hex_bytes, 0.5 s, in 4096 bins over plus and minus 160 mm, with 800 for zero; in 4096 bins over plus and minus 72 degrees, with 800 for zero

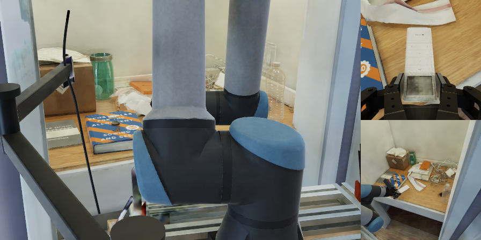R -16 417 1101, -7 74 66, 98 18 -11, 41. Camera 501, 0 36 93, 100 0 0

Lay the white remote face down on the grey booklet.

90636478E9076F8BC8FD8
